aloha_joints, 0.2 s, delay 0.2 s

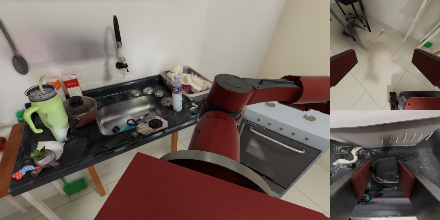R joints 7 -55 -22 -86 113 31 -34, 57 -955 53, 57 -44 -69, -66 -75 -6, 40. L joints -66 -89 106 -128 18 56 -16, 470 417 -130, 76 -1 -65, 0 -100 2, 92. Torso joints 570. Base. Head -69 37. Camera 52 -54 606, 28 -75 -60, -93 -36 1
[-1.152, -1.560, 1.859, -2.229, 0.315, 0.984, -0.285, 1.00, 0.128, -0.962, -0.378, -1.501, 1.976, 0.539, -0.585, 0.43, 0.570, 0.000, 0.000, 0.000, -1.200, 0.650]

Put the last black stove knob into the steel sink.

[-1.152, -1.560, 1.859, -2.229, 0.315, 0.984, -0.285, 1.00, -0.054, -0.923, -0.260, -1.514, 2.136, 0.808, -0.485, 0.00, 0.570, 0.000, 0.000, 0.000, -1.200, 0.650]
